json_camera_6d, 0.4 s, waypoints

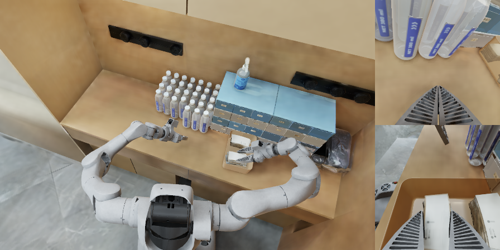R 316 191 1413, -66 24 71, 27 -81 52, 52. L -7 85 1492, 58 17 80, 75 27 -60, 0. Camera 1351, 3 -54 -84
{"right": {"position": [0.316, 0.191, 1.413], "rotation": [-0.703, -0.535, -0.469, 0.265, -0.809, 0.525], "gripper": 0.052}, "left": {"position": [-0.007, 0.085, 1.492], "rotation": [0.318, -0.948, -0.030, 0.752, 0.271, -0.601], "gripper": 0.000}}

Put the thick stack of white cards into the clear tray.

{"right": {"position": [0.314, 0.196, 1.422], "rotation": [-0.701, -0.534, -0.472, 0.265, -0.810, 0.522], "gripper": 0.049}, "left": {"position": [-0.007, 0.085, 1.492], "rotation": [0.318, -0.948, -0.030, 0.752, 0.271, -0.601], "gripper": 0.000}}
